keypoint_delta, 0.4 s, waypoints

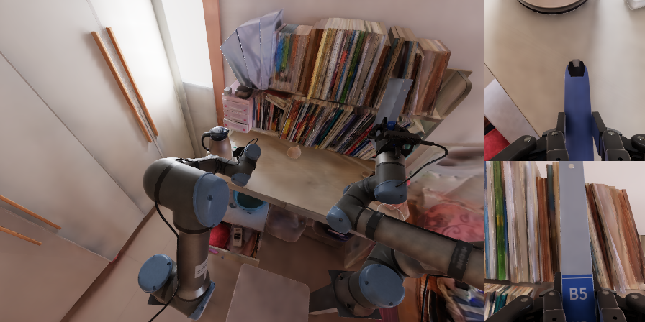R 546 414 563, 37 -18 91, 91 -12 -39, 26. L -8 874 685, -19 93 33, 87 0 49, 27. Camera 941, 0 75 67, 100 0 0

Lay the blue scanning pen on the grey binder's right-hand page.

R495498491525501490479507509 L490438490524501488567501534
